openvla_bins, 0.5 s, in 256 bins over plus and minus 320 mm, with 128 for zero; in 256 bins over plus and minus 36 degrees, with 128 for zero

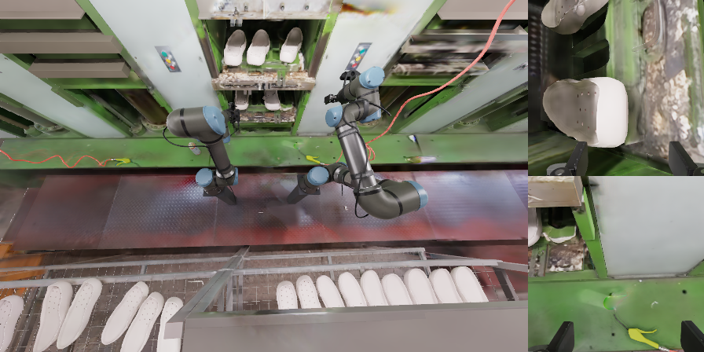R 407 -427 862, -1 -19 98, 100 1 1, 88. L -223 -515 1176, 23 -53 82, -2 84 55, 70. Camera 1396, 1 -33 -95

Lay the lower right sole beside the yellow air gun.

128 128 128 128 128 128 255 131 117 137 128 128 127 203
